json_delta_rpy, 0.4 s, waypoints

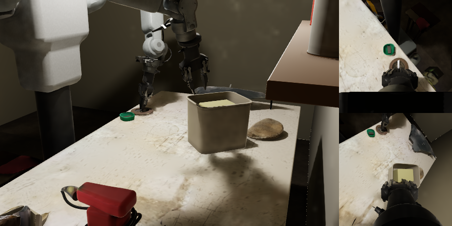R 554 63 218, 9 36 -93, 69 65 32, 42. L 195 337 22, -16 -21 -96, -80 60 0, 19. Camera 872 -959 505, -36 87 -33, 92 38 0

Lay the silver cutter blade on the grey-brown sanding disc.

{"right": {"position": {"x": 0.3, "y": -0.3, "z": 0.0}, "rotation": {"roll": 0.0, "pitch": 0.0, "yaw": 0.1}}, "left": {"position": {"x": 1.0, "y": 1.1, "z": 31.4}, "rotation": {"roll": 0.0, "pitch": 0.0, "yaw": 0.1}, "grip": 0.23}}
